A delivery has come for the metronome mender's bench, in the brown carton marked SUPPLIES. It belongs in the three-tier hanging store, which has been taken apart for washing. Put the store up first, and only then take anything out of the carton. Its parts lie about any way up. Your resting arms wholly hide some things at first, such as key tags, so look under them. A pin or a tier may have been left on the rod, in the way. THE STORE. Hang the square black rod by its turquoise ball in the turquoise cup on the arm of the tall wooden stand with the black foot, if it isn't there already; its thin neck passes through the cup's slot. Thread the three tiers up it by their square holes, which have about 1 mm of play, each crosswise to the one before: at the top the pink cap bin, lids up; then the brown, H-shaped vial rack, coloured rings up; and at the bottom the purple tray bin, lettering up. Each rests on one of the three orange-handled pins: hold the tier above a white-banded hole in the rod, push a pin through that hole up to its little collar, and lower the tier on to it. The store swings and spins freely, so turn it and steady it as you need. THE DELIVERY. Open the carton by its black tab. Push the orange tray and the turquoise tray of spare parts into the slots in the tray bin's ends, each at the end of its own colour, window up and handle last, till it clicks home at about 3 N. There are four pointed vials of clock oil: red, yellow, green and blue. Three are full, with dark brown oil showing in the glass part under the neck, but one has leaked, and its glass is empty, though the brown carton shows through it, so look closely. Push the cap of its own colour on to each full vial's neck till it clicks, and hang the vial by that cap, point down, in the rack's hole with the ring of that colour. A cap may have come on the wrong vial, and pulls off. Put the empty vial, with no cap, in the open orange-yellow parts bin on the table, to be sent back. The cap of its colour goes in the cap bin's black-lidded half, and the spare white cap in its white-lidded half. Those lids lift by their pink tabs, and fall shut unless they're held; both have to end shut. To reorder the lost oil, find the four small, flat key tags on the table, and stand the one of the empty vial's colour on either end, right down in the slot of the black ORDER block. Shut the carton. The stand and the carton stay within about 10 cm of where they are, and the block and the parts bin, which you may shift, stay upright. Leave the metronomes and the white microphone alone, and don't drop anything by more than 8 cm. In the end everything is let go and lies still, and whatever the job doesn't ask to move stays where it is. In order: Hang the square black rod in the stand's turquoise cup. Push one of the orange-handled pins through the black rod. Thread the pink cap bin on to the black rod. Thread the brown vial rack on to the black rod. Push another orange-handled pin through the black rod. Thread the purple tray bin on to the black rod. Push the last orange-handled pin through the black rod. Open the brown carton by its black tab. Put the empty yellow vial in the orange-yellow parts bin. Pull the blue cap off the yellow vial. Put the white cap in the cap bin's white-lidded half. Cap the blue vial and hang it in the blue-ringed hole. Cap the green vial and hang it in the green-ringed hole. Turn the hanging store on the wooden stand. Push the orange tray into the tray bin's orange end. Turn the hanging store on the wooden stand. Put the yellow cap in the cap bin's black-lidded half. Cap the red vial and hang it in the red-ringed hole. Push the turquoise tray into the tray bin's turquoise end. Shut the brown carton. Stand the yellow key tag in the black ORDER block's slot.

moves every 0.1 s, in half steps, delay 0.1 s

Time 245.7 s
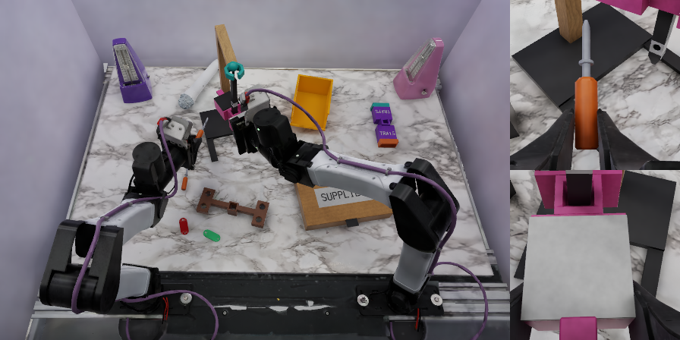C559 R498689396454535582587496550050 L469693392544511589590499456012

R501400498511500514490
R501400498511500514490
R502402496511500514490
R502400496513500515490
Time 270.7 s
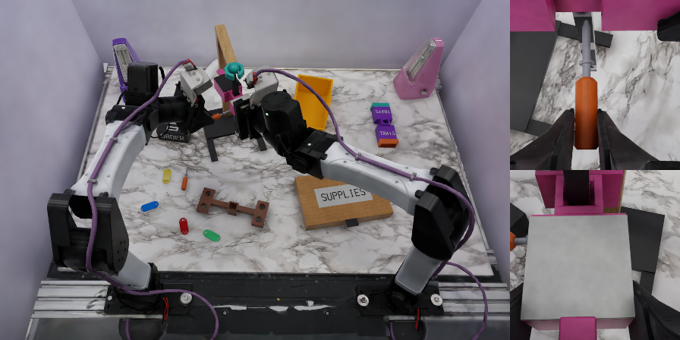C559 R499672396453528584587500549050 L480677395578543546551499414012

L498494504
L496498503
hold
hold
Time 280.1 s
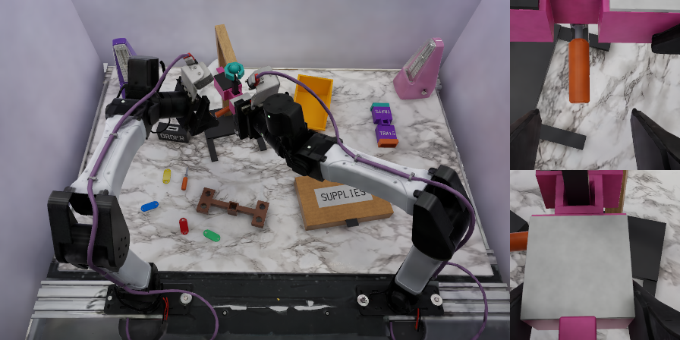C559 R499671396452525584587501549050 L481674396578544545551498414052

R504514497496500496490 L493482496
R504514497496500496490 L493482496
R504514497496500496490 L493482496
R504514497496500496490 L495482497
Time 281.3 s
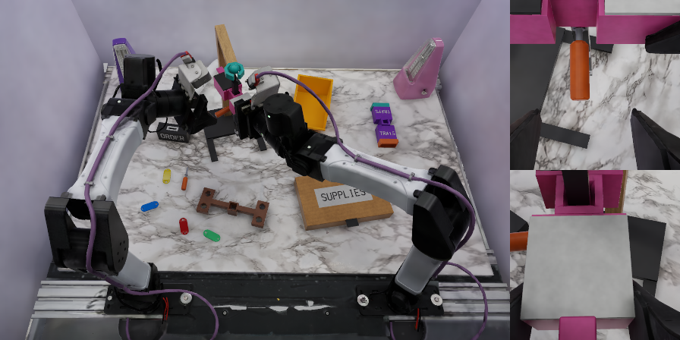C559 R499671396452525584587501549050 L480671395578543546551500414052

R504514497496500496490 L499504502
R504514497496500496490 L500504500
R504514497496500496490 L502504501
R504514497496500496490 L502504501
R504514497496500496490 L502504501
R504514497496500496490 L502504501
R504514497496500496490 L502504501
R504514497496500496490
R504514497496500496490 L500504500
R504514497496500496490
R504514497496500496531
R504514497496500496531
R503508499497502496526
R496468516509504509500
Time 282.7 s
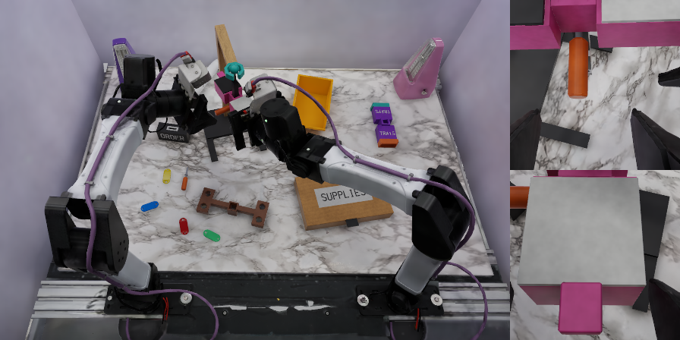C559 R500679393453534581586498551079 L480672395578543546551500414052

R493448523514506516500
R492446525514506516500
R492448525514504516500
R491450522514504516500
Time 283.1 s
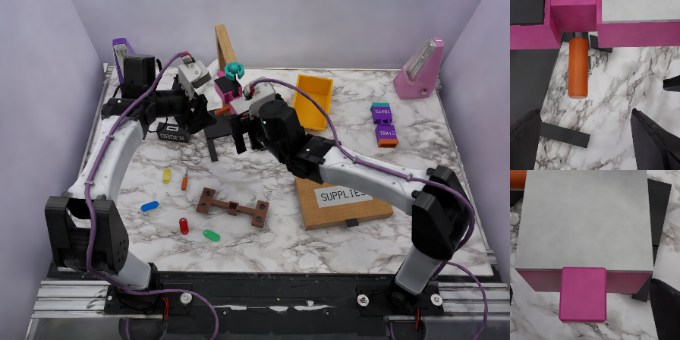C559 R500680393453536581586497551079 L480672395578543546551500414052

R493456519513504513500
R509464487509504509500
R528474458504506502500
R538484436500502496500
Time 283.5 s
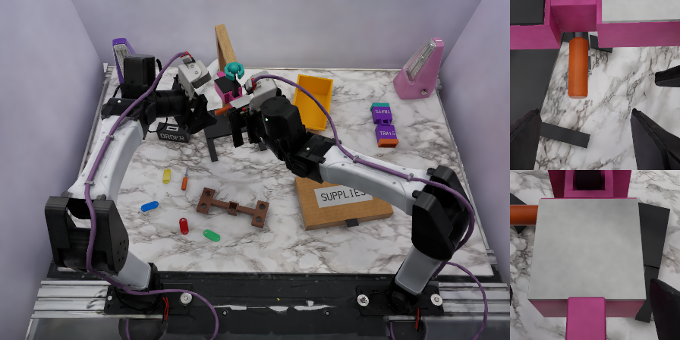C559 R499675395452529583587499550079 L480672395578543546551500414052

R547486419496498494500
R533512416489484486500
R524550420481474475500
R505582427474464462500
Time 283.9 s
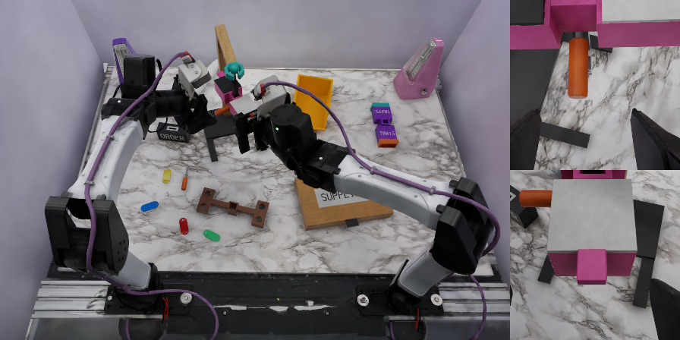C559 R503669387451527583586499551079 L480672395578543546551500414052

R491602424470454456500
R488604420469450454475
R488602420469450455475
R488602420467450454481
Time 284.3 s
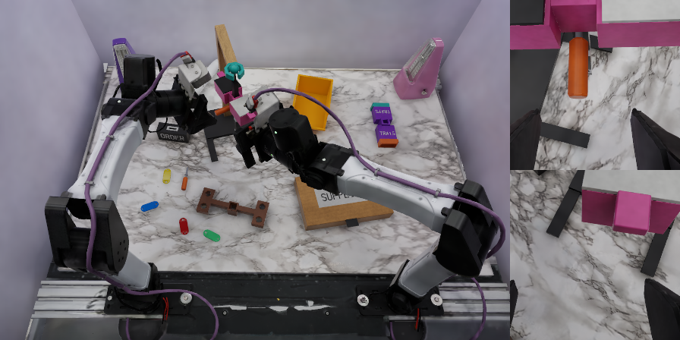C559 R502677380444541572577492564065 L480672395578543546551500414052

R490598421466452456500
R493596420466452456500
R496594418467452459500
R499592417467452459500
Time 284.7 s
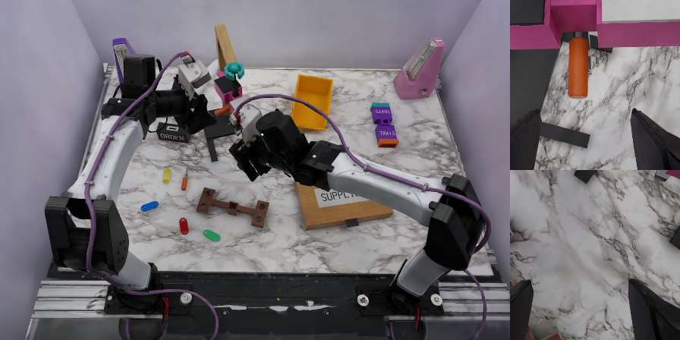C559 R500688373441559556562489578055 L480672395578543546551500414052

R500590415467452459500
R501584418467454459500
R505576422469458464500
R511568428471464468500
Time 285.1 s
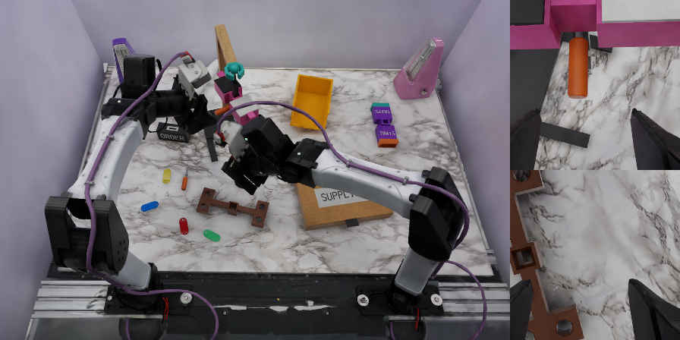C559 R497698366443573538545489589055 L480672395578543546551500414052

R517550439477474475500
R518542446479478479500
R515536452480480481500
R515536456481482484500
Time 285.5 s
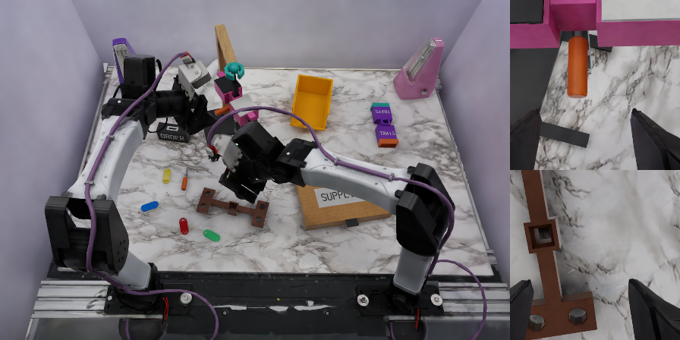C559 R497704362447580527535492593055 L480672395578543546551500414052

R515538456479484483500
R516538454479484483500
R516534454481486484500
R515532456481486484500
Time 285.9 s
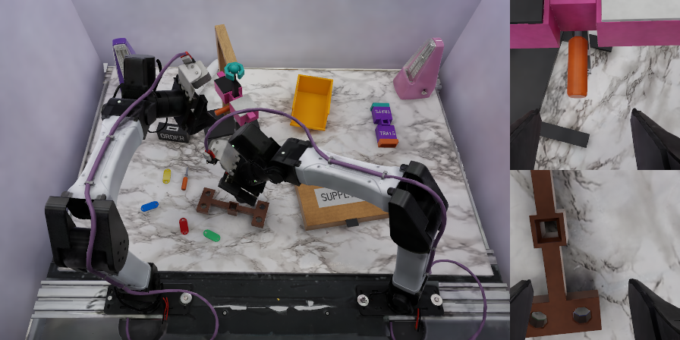C559 R497707361449583523531494595055 L480672395578543546551500414052

R517528457482486487500
R515522461484488488500
R517518462485490490500
R516516463487492491500
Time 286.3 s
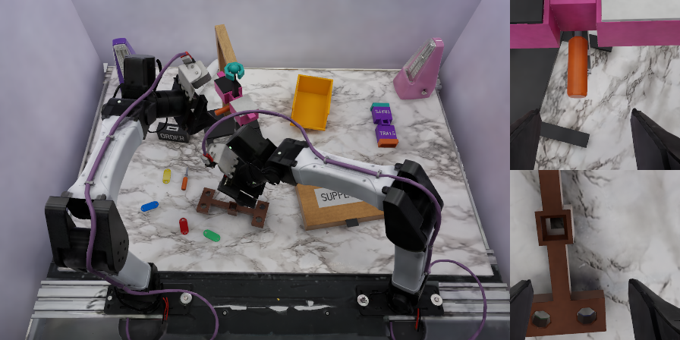C559 R497709360451585520529495596055 L480672395578543546551500414052

R515514465487492491500
R515514465487492491500
R516514468488492492500
R512510477490494493500
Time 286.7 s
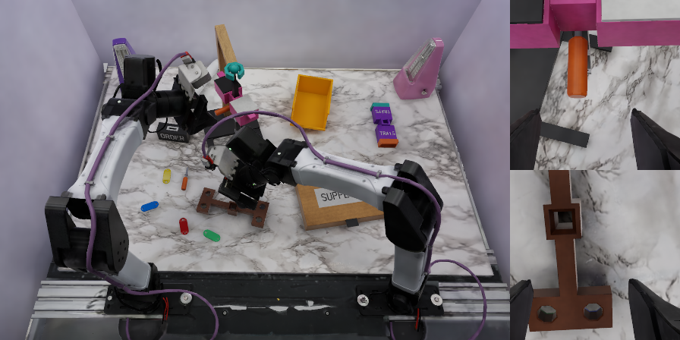C559 R498710358452586516527497596055 L480672395578543546551500414052

R509508487494498495500
R507506495
hold
hold
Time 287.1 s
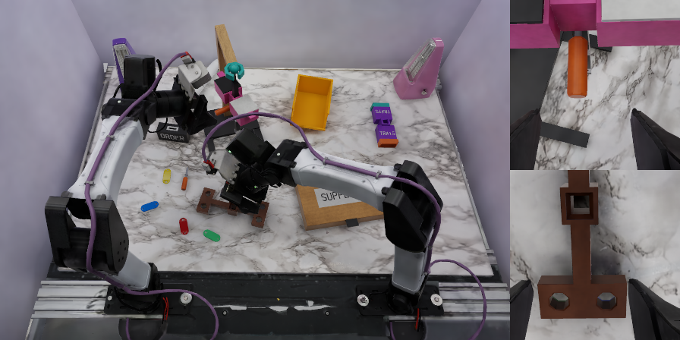C559 R499711355454588512525500597055 L480672395578543546551500414052

hold
hold
hold
R498498504
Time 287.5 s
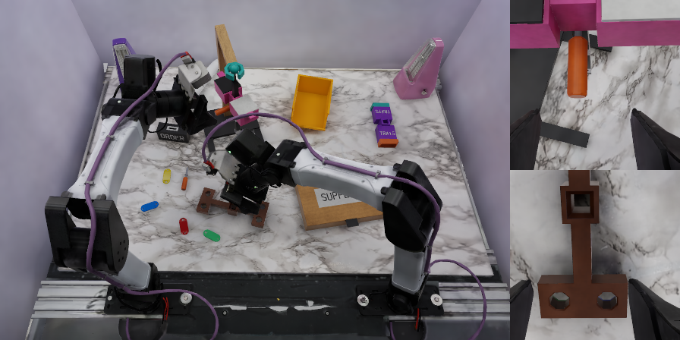C559 R499711355454588512525500597055 L480672395578543546551500414052

R498498504
R498498504
R498498504
R498498504
R498498504
hold
R498498504
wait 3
R498522504505502503490
R497542505508504502490
R500558504508504502492
R505564498
R504558497
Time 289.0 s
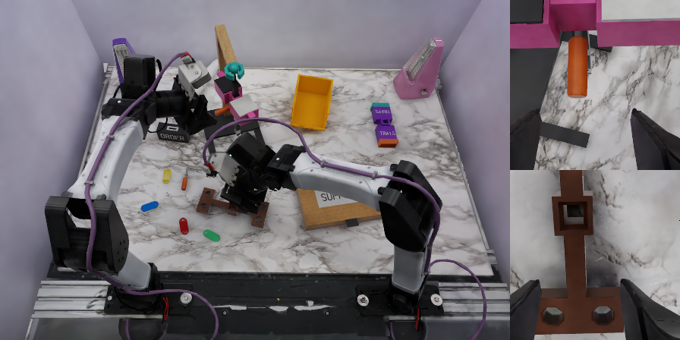C559 R499715356453587515526498597045 L480672395578543546551500414052

R501550498
R503544495
R505534494
R504532491
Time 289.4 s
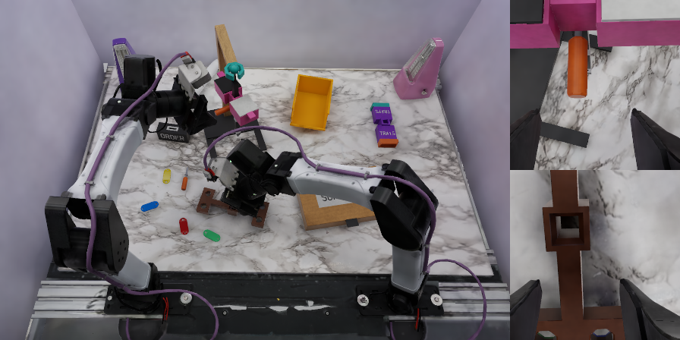C559 R498720357452586516526497596045 L480672395578543546551500414052

R505532489498500499500
R504536487496498498500
R508540484495498497500
R507538486495498497500
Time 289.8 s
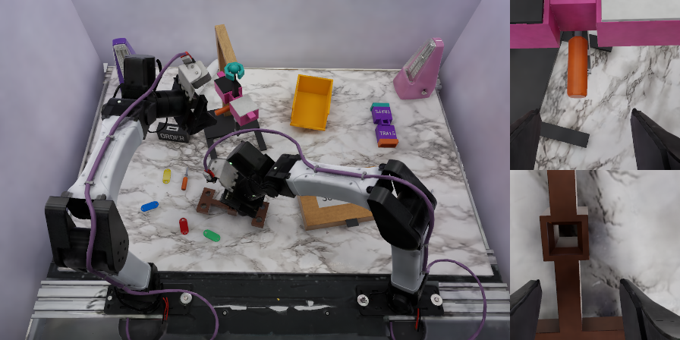C559 R497722357451586517526496596045 L480672395578543546551500414052

R508532484495498497500
R508526484
R508520484
R511520483495498497500
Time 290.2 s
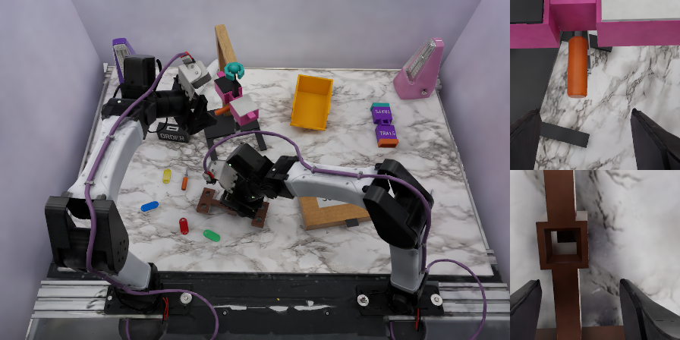C559 R497724357451586517526496596045 L480672395578543546551500414052

R511520483495498497500
R510518485495498497500
R504510488
R499502493
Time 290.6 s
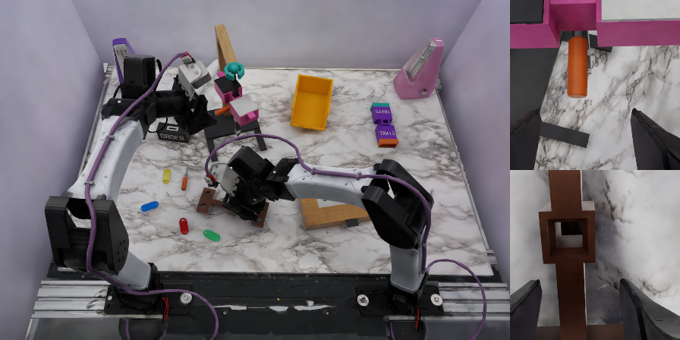C559 R498726356452587515526497597045 L480672395578543546551500414052

hold
hold
hold
hold
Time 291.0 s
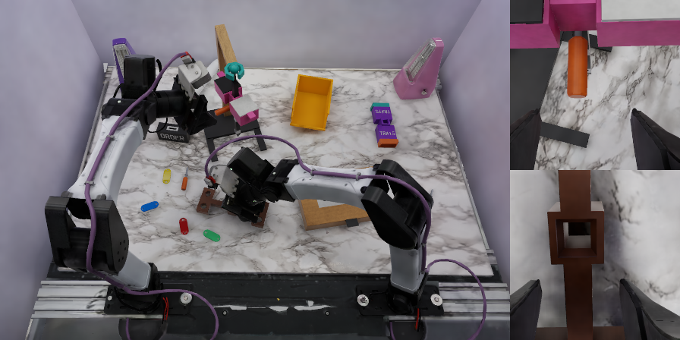C559 R498726355452586514525498597045 L480672395578543546551500414052

hold
R501500503500500500462
R501500503500500500462
R501500503500500500474
R501500503500500500494
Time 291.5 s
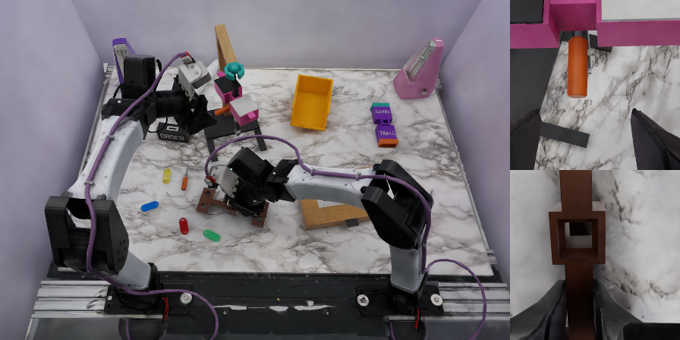C559 R498726355452586514525498597014 L480672395578543546551500414052

R501500503500500500493
R501500503500500500493
hold
hold
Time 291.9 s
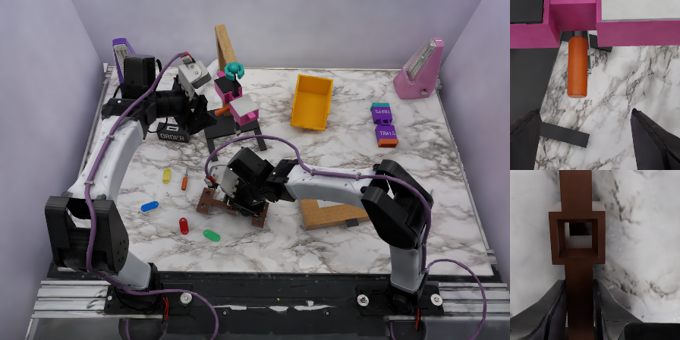C559 R498726355452586514525498597014 L480672395578543546551500414052

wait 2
R497464501502500501490
R495428502503500504490
R496404503
R496384504
R496386504504500506490
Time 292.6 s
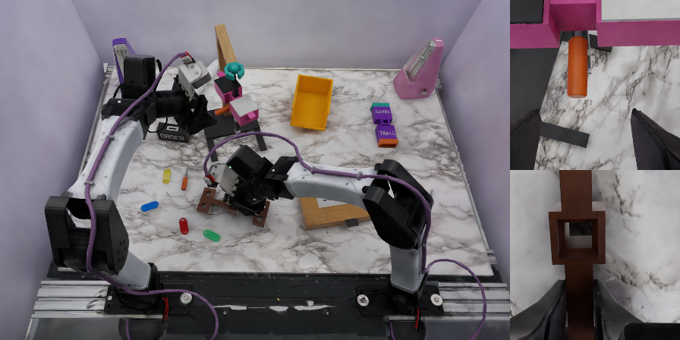C559 R498724355454588513525499597014 L480672395578543546551500414052

R500394500504500504490
R503416499
R503436499
R503446499
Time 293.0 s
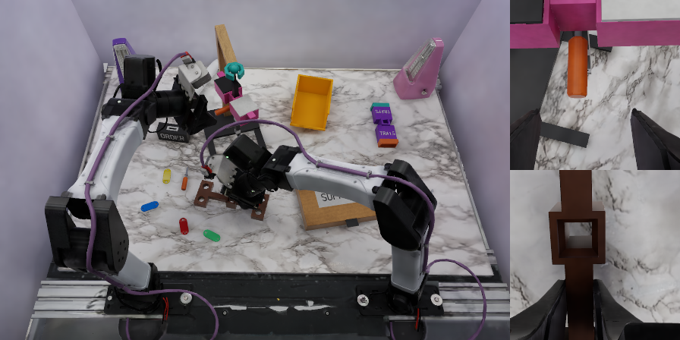C559 R498716355454588512525499597014 L480672395578543546551500414052

R499446502505500507490
R496444504507500508490
R493444505506500510490
R492446507506500510490
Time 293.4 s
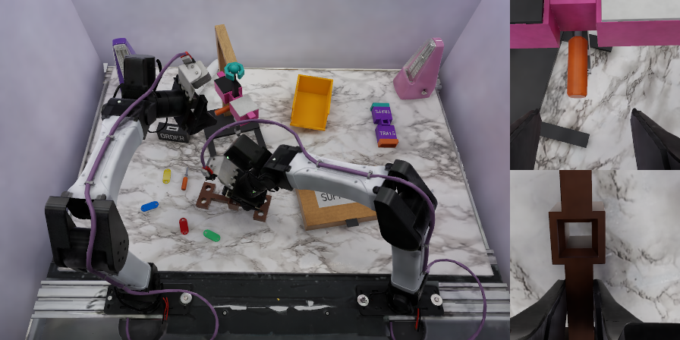C559 R499715355455589512525500597014 L480672395578543546551500414052

R493458505507500508490
R496480503
hold
R503514499
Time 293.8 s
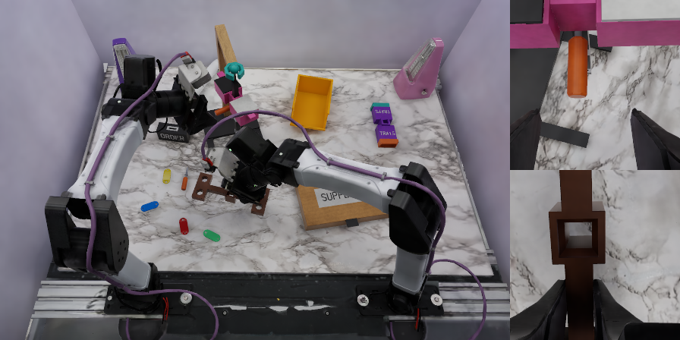C559 R498707356450586515525498597014 L480672395578543546551500414052

R503516499
R501514498
R501514498
R501514498
R500514500
R500514500
R502514501
R502514501
R500512500
R500510500
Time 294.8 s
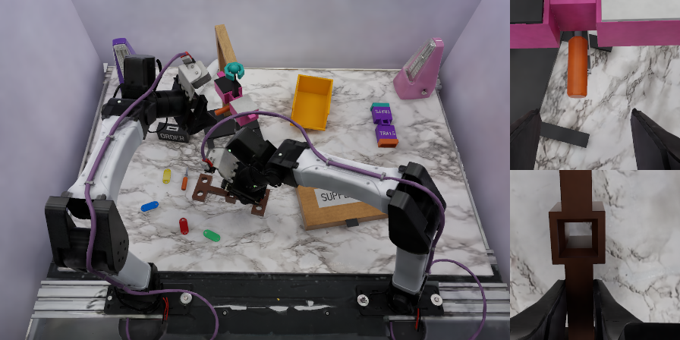C559 R498708355451586514525498597014 L480672395578543546551500414052

R500506500
hold
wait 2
R512488499495510515490
R523478498490518529490
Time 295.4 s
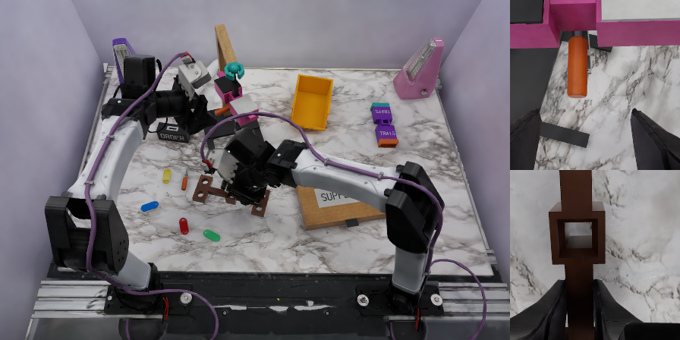C559 R498709355452586514525498597014 L480672395578543546551500414052

R534460499488526541490
R529424505490530555490
R513396513494532566490
R505394512495530569490
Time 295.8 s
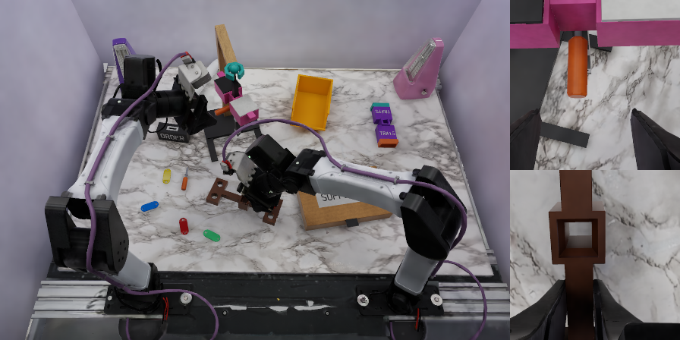C559 R506712353446583514536507593014 L480672395578543546551500414052

R504406506494528566490 L483496476493498487532
R505416503492526561490 L466490452483496476532
R500426504495520551490 L463488448484494474523
R500420504495518551490 L461470436481494466500
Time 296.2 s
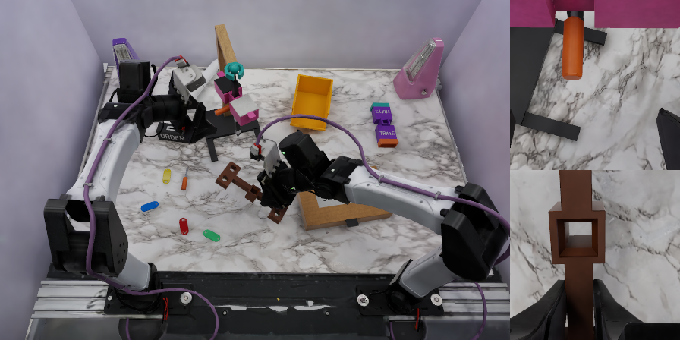C559 R511704353431569521547520586014 L476674393579542546553494415083

R504416506496520554490 L469464424479498461500
R504426504497516546490 L477472435482500464500
R509422504498518548490 L489474437478500460500
R508414506499520551490 L507476436475500456500
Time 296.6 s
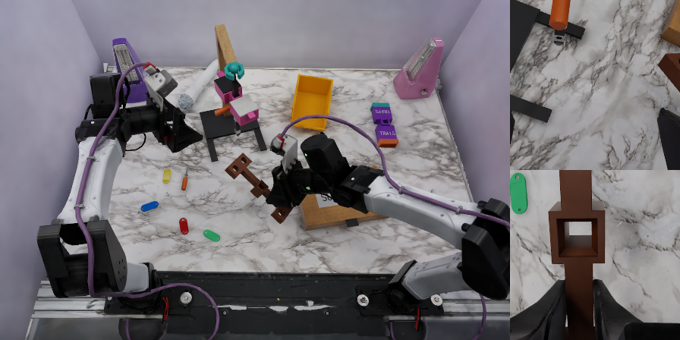C559 R514699353423558527552532579014 L469671384582533547555479419083

R518414504497524556490 L528472434471502450500
R523406507497526559490 L542464438471500450500
R522400513498528562490 L558452451474496449500
R523398521500532563490 L563448464474492449500
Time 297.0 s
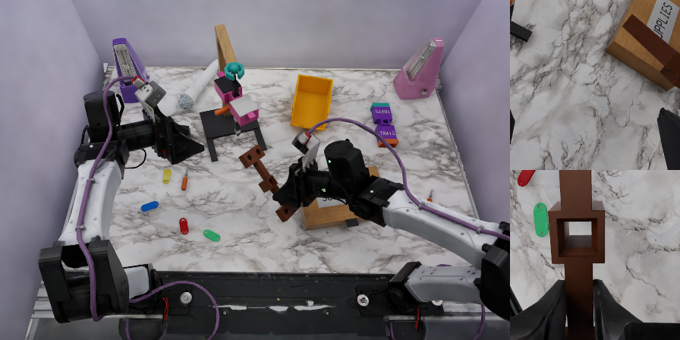C559 R519694353418544536555545571014 L472670375587521545550456425083

R525400521498532562490 L577446471474492449500
R527400522499532560490 L580442479475488447500
R517412520503522548490 L556450495481486462500
R519412521504522547490 L555448498482484460500
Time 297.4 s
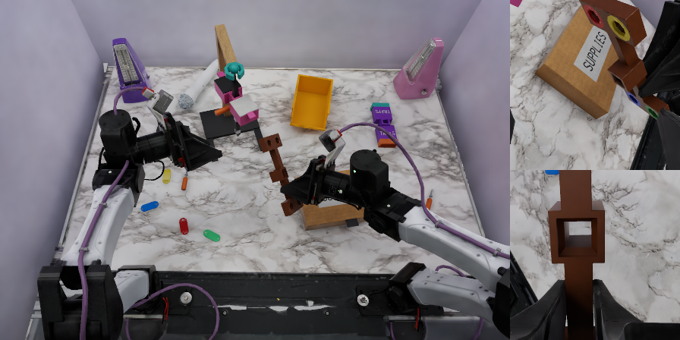C559 R523686354416527547553560560014 L484667368590508542537436433083

R522412522503524548490 L557444502482480460500
R523424521503522539490 L551458501486484466500
R527416522503524544490 L557458497483482462500
R530406526504526547490 L556454503482478460500
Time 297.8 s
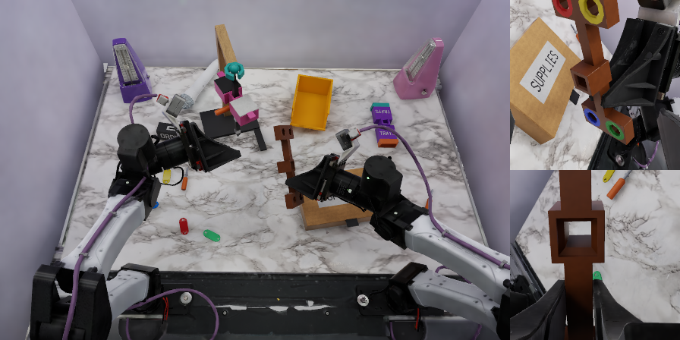C559 R525680355418515555548570553014 L494663364590499543527424441083

R527420522505522540490 L547462505484480465500
R531414527503526544490 L554462504481480462500
R532408529504528547490 L555464512478476460500
R530420526505524540490 L547472514481478466500
